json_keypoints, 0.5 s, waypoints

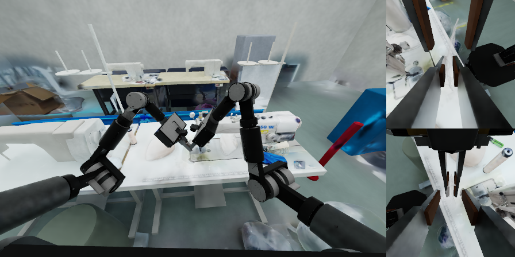R 548 12 196, 15 47 -87, 95 -30 0, 33. L 554 28 162, -20 -64 -74, -95 31 -1, 9. Base. Head 0 37. Camera 126 -4 604, 79 3 -61, 2 -100 -2
{"right": {"points": [529.7, -44.4, 300.5, 522.5, 20.4, 196.3, 573.1, 4.5, 196.4]}, "left": {"points": [578.1, 104.8, 251.4, 540.0, 32.5, 162.3, 567.4, 23.6, 162.5]}, "base": [0.0, 0.0, 0.000], "head": [0.000, 0.649]}

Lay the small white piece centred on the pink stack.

{"right": {"points": [525.7, -55.4, 319.6, 518.0, 9.2, 215.3, 569.0, -6.7, 215.4]}, "left": {"points": [578.1, 104.8, 251.4, 543.1, 31.5, 162.4, 564.3, 24.6, 162.5]}}
